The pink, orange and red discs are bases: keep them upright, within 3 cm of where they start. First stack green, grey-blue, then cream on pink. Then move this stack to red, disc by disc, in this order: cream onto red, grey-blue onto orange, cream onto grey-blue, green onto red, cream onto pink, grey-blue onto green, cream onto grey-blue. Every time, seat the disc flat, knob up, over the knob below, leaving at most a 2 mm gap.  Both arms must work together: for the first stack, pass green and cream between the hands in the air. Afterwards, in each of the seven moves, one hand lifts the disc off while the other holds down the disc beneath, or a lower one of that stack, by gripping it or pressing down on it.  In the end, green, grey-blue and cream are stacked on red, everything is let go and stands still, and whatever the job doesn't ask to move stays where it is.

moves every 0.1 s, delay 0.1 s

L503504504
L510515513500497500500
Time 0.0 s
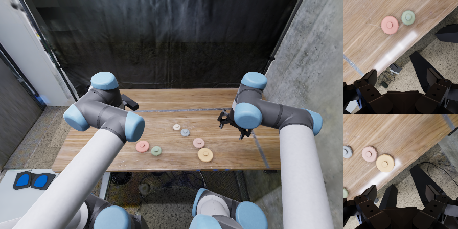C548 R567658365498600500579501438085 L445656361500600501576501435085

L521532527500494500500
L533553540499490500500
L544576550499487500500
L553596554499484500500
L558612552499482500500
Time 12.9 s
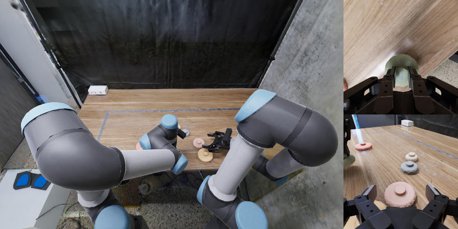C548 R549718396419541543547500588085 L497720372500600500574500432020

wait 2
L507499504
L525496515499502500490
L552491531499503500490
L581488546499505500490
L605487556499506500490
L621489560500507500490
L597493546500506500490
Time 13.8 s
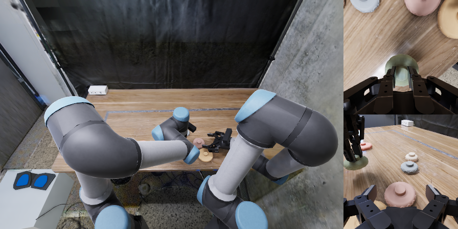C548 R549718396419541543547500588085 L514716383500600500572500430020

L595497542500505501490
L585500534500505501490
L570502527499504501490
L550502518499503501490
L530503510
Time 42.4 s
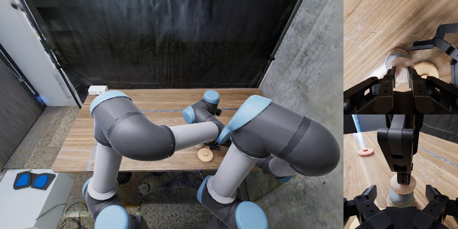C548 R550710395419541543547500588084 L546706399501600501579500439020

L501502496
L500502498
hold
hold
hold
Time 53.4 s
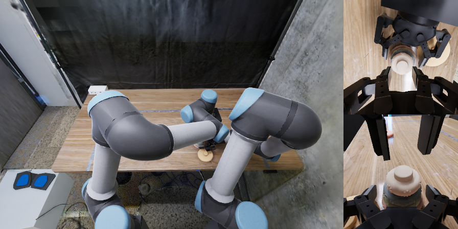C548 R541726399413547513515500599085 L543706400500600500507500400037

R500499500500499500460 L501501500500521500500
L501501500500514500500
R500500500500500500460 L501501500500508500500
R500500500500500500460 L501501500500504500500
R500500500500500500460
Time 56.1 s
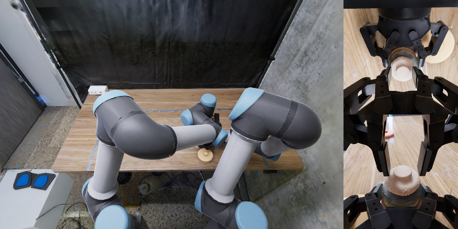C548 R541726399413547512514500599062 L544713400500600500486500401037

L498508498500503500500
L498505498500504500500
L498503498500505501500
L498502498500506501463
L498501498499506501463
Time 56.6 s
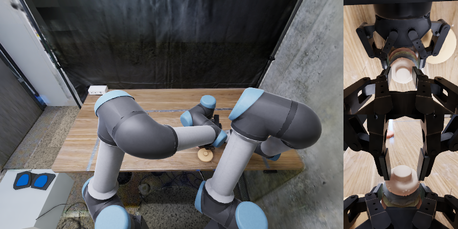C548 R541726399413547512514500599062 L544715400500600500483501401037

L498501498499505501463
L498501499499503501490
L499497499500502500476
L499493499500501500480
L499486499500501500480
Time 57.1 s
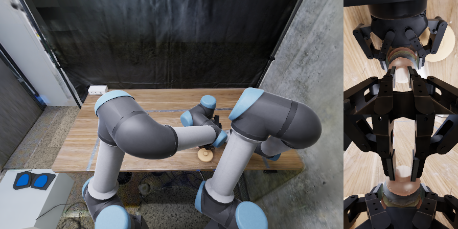C548 R541726399413547512514500599062 L544715400500600500479500402020

L499479499500500500480
L499476500
L500476500
L500481500
L500486500
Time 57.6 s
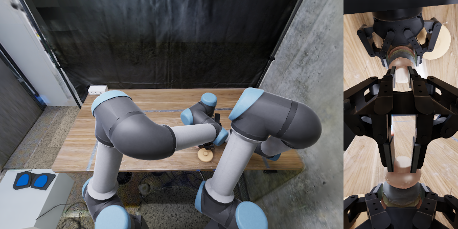C548 R541726399413547512514500599062 L543710399499600500478500402020

L500490500
L500493500
L500495500
L500497500
hold
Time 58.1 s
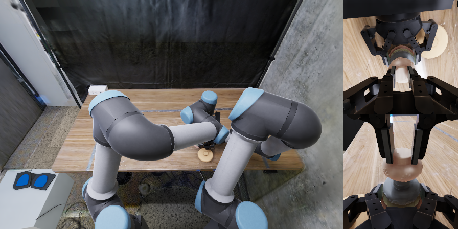C548 R541726399413547512514500599062 L543707399500600500478500402020

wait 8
L499502500
L499502500
L499502500
L499502500
hold
hold
hold
hold
hold
hold
L487501504500498500490
L452503512500492500490
L402507520500483500490
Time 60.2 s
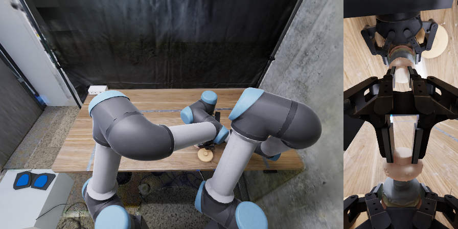C548 R541726399413547512514500599062 L542708400500600500479500402020

L349510520500473500490
L367508516500476499490
L400505509500481499490
L380508499501477499490
L354512485501472499490
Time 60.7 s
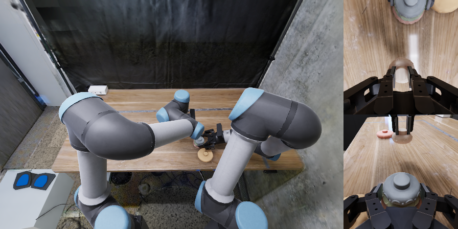C548 R541726399413547512514500599062 L508711404499600499499499400020

L374510485501476500490
L361512471501472500490
L400508475501480500490
L401509469501479500490
L420507471501483499490
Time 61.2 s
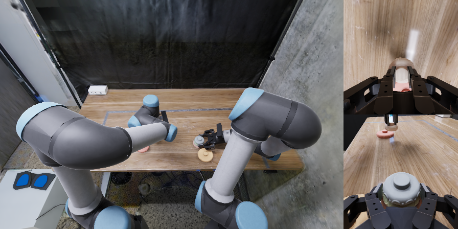C548 R541726399413547512514500599062 L470715399499600499525500403020

L442505478500487499490
L463502485500492499490
L481500492500495500490
L491498496
L497498499
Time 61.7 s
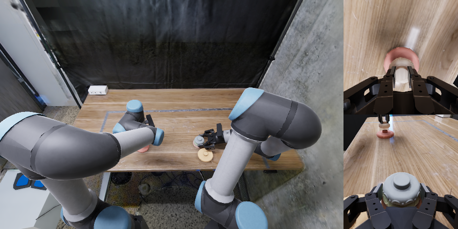C548 R541726399413547512514500599062 L454717393500600499536499407020

L499497500
L499498500
hold
hold
hold
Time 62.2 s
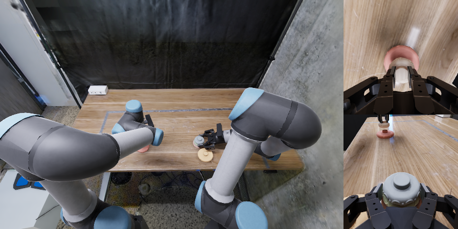C548 R541726399413547512514500599062 L453717392500600500537500407020

hold
hold
R500500500500500500523 L501505500
R500500500500500500523 L502509500
R500494500500500500523 L502512500
R500489500500500500523 L502513500
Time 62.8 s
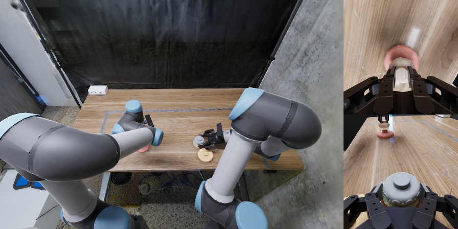C548 R541726399413547512514500599062 L453717392500600500538500407020

R500484500500500500523 L502513500
R500480500500500500509 L501513500
R500478501 L501512500
R501476502 L501511500
R501476502 L501510500500502500490
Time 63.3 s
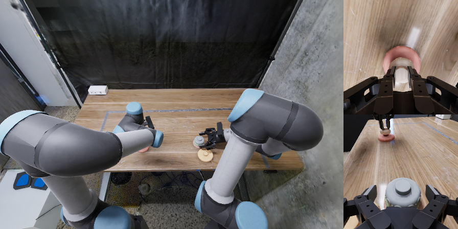C548 R541722398412547512514501599084 L453720392500600500538500407020

R501475502 L501509500500504500490
R501475502 L501507500500505500490
R501475502 L501506500500506500490
R501480502 L501504500500505500490
R501481502 L501504500500505500517
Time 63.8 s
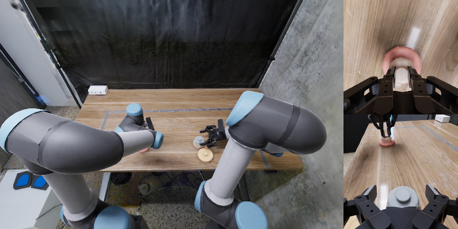C548 R541715398412547512514501599084 L453722392500600500534500406020

R501482502 L501503500500504500517
R501484503 L501503500500504500517
R501484503 L501502500500503500517
R501485503 L501502500500502500512
R501485502 L501502500
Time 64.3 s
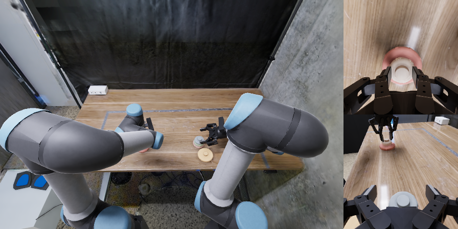C548 R541711398412547512514501599084 L453723392500600500531500405037

R501486502 L501502500
R501486502 L501498500
R501486502 L501495500
R501483502 L501489500
R501481502 L501484500
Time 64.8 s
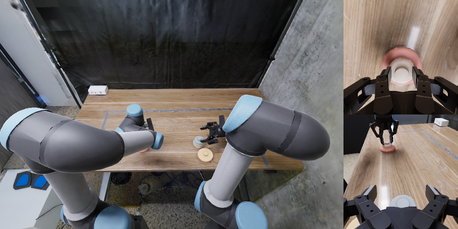C548 R541707398412547512514501599084 L453723392500600500530500405037

R501481502 L501481501
R501482502 L501481502
R501486502 L501485502
R501490502 L501488503
R501493502 L501491503
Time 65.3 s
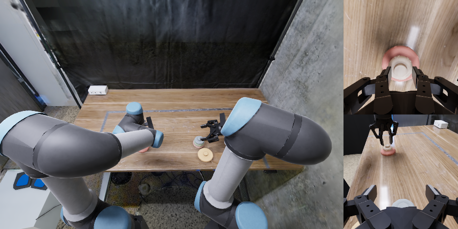C548 R541703398412547512514501599084 L453719392499600499530500404037

R501495503 L501493503
R501497502 L501494503
R501498502 L501495503
L501496502
L501497502
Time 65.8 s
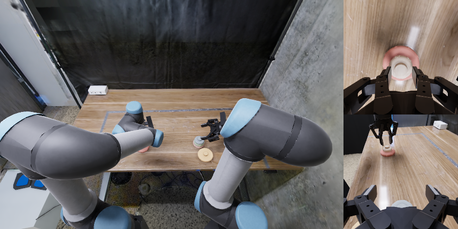C548 R541701399413547512514500599084 L453718392500600500530500405037

L500498501
hold
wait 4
L503502500499501499500
L513504502498504496500
L528506504496507491500
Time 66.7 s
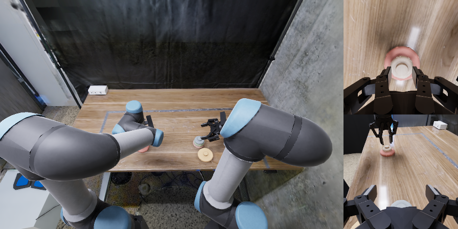C548 R541701399413547512514500599084 L454717393500600500530500405037

L547509506493512485500
L566511509492516479500
L584511510490520473500
L598510511490524468500
L609508512490526463500
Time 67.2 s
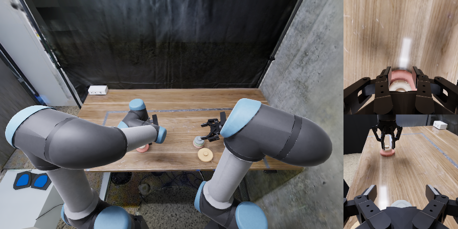C548 R541701399413547512514500599084 L469720395516598493517490402037

L615504512491528459500
L618500511492528456500
L616495510494527455500
L611492510495525454500
L603489509496522455500
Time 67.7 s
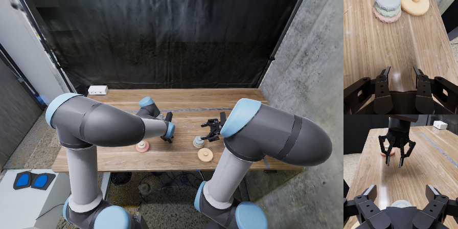C548 R541701399413547512514500599084 L502720399551583475482482403037

L592487509497519457500
L580486508498516460500
L567487508499513465500
L552489506500510471500
L537492505500507479500
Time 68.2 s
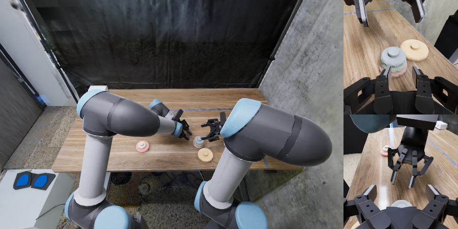C548 R541701399413547512514500599084 L529716402574554461458493410037

L524495503500504486500
L514498501500502492500
L508500500500501496500
L504501500
L502502499
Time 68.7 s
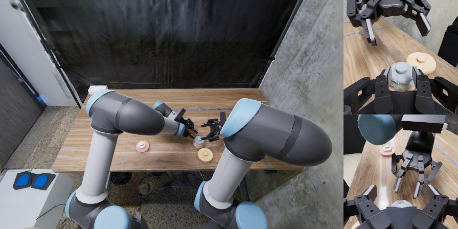C548 R541701399413547512514500599084 L536714403580543458453500412037

L502502499
L501502499
L501502500
hold
hold
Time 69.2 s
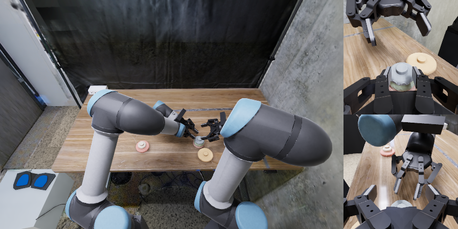C548 R541701399413547512514500599084 L537714403580543457453500412037

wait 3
R499501498501499499500
R496505494501494494500
R492510489503488488500
R488516483504480480500
R488520480506473473500
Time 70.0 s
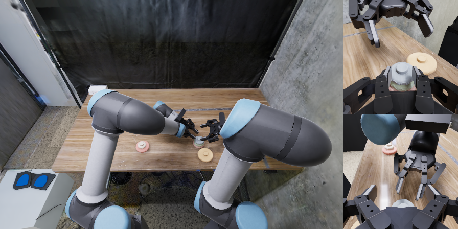C548 R540703397414550509510499600084 L537715403580543457453500412037

R491523479509467465500
R497522482511463460500
R503518489514462455500
R509511498516462453500
R514502508518464452500
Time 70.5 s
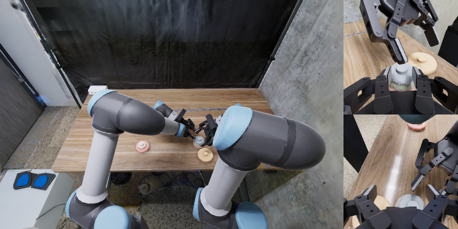C548 R538710391438577488474494596084 L537715403580543457453500412037

R516492517519467454500
R515483523520471457500
R513476526519475462500
R510474525517480469500
R507476521513486477500
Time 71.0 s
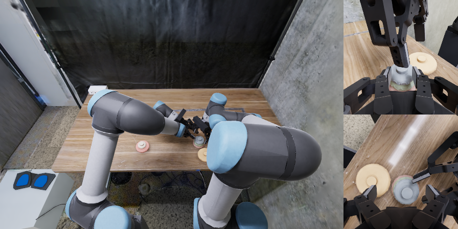C548 R541709394483598491441497581084 L537715403580543457453500412037

R504482515509491485500
R503487510506495491500
R502491507504498495500
R501494505503499498500
R501495504
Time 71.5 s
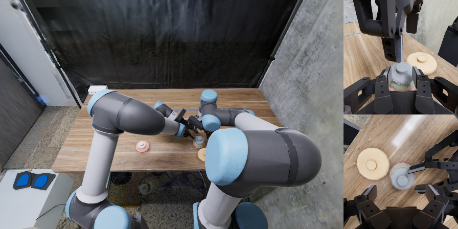C548 R543705398499600499434501575084 L537715403580543457453500412037

R500496504
R500496503
R500497502
R500498501
hold
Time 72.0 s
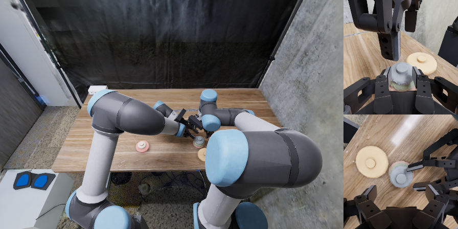C548 R543704399500600500433500575084 L537715403580543457453500412037

hold
hold
hold
L502505498500500500540
L505510496500500500540
L508515494500500500540
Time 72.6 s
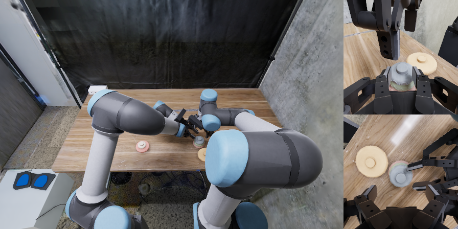C548 R543704399500600501433499575084 L537715403580543458453500412037

L509520493499500500540
L511522491499500500536
L512524491499501500521
L512524490499501500508
R500507500499500500460 L511521491499501500508
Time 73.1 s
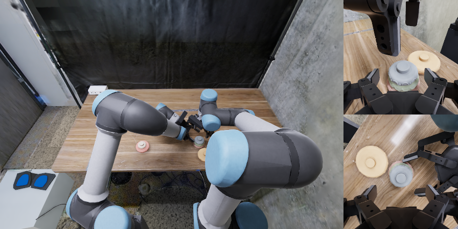C548 R543704399500600501433499575084 L539719402580543458453501412080

R500513500499500500460 L509517492
R500518500499500500460 L507514493
R500521500 L506512493
R500522499500500500462 L505510494
R500522499500500500477 L504510494
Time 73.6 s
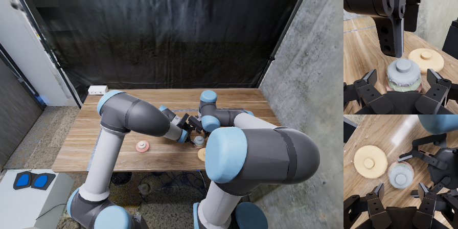C548 R543707399500600500433500575052 L542722400580543458453501412085

R500520499500500500492 L504509495
R500519499500500500492 L503509495
R500516499 L503508495
R500515499 L503508495
R500514499 L504508494
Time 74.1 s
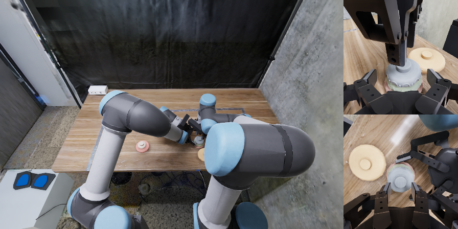C548 R543712399500600501433499575036 L543724400580543458453501412085

R500513498 L504508494
R500513498 L504508494
R500512498 L503507495
R500511498 L503507495
R500510499 L502506495
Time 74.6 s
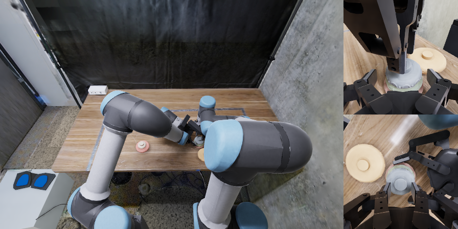C548 R543715399500600501433499575036 L544724400580543458453501412085

R500510499 L502506495
R500509499 L501506496
R500509498 L501506496
R500508498 L501506496
R500507498 L501505496
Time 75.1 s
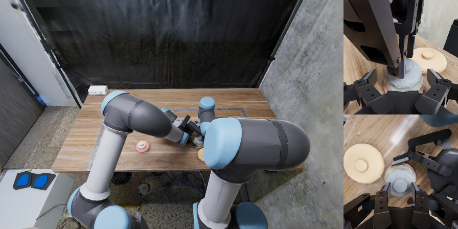C548 R543717399500600501433499575036 L544725399580543458453501412085

R500507498 L501505496
R500507498 L501503497
R500507498 L500502498
R500507498
R500507498
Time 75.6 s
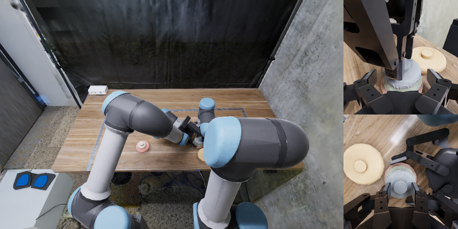C548 R543718399500600501433499575036 L544726398580542457452500412085

R500506498499501500500
R500505499499503500500
R500504499499504500500
R500503499499506500500
R500501499500506500463 L500499501500500500460
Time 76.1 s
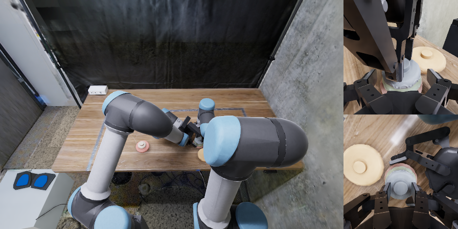C548 R543719399500600500435500576036 L544726398580542457452500412085

R500500499500506500463 L500499501500500500460
R500500499500505500463 L500499501500500500460
R500500499500503500490
R500500499500502500472 L500499501500499500460
R500500499500501500480 L501499501500500500460
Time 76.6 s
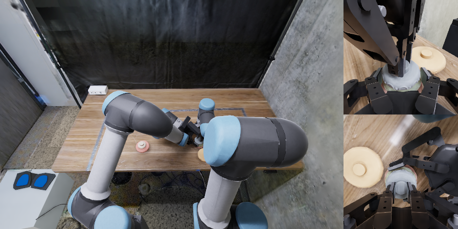C548 R543719399500600500439500579020 L544726398580542457452500412062

R500500499500501500480 L501499501500500500460
R500500499500501500480 L500499501500500500460
hold
R500496499
R500493499
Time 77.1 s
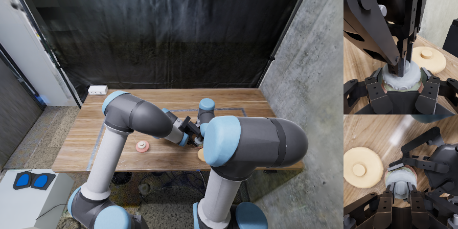C548 R543719399500600500439500580020 L544726398580542457453499412062

R500485499
R500479500
R500477501
R500478502
R500483502
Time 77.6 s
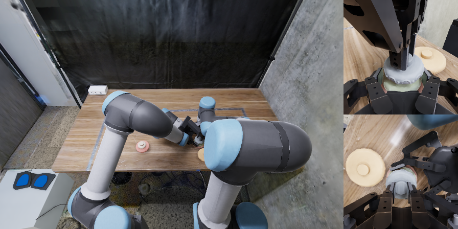C548 R543715398500600500440500580020 L544726398580542457453499412062

R500488502
R500492502
R500495502
R500497503
R500498503
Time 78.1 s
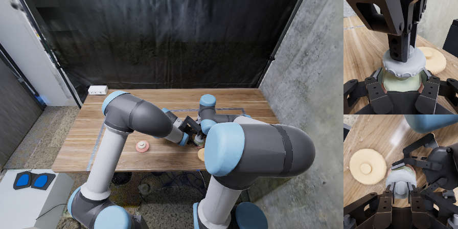C548 R543712398500600500440500580020 L544726398580542457453500412062

R500498502
hold
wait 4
R506503487500498500490
R518509458500495500490
R527516429500492500490
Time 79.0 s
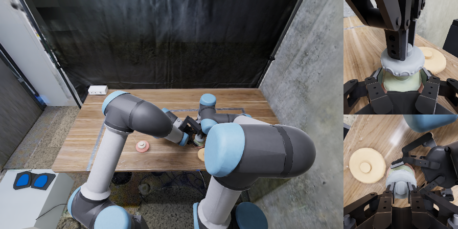C548 R543711398500600500439500579020 L544726398580542457453500412062

R528519421500492500490
R522516436500494500490
R514512456499496500490
R508508475
R504505487
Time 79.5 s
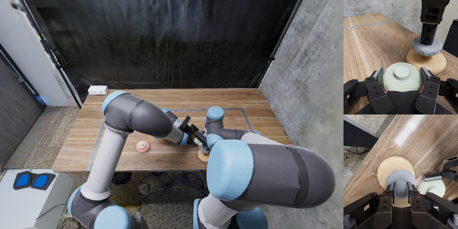C548 R550715380500600500434500575020 L544726398580542457453500412062

R502503493
R502502496
R501502498
hold
hold
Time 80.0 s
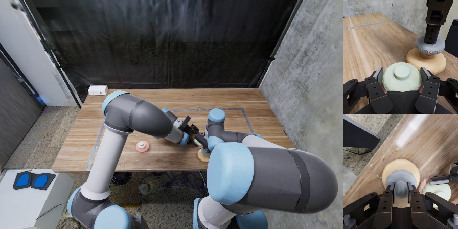C548 R551716378500600500433500574020 L544726398580542457453500412062

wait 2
R500504501
R500508500
R500511500
R500512500
R500512500
R500511500
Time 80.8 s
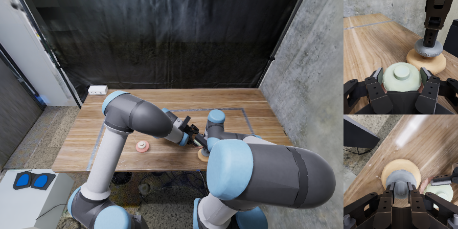C548 R551718378500600500433500575020 L544726398580542457453500412062

R500510499
R499510499
R499509499500498500490
R499508499500497500490
R500506500500496500490 L500500500500500500523
